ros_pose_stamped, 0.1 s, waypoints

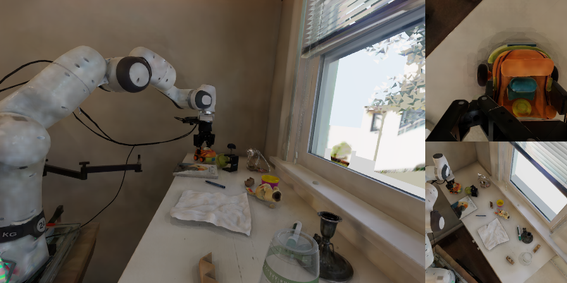R 591 461 43, 1 1 -100, 85 52 1, 66. Camera 303 -588 253, 30 94 -14, 95 -29 9
pose: {position: {x: 0.5910, y: 0.4609, z: 0.0428}, orientation: {x: 0.488, y: 0.873, z: 0.004, w: 0.002}}
gripper: {position: 0.0661}

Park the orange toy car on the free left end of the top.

pose: {position: {x: 0.5899, y: 0.4604, z: 0.0430}, orientation: {x: 0.488, y: 0.873, z: 0.003, w: 0.003}}
gripper: {position: 0.0827}
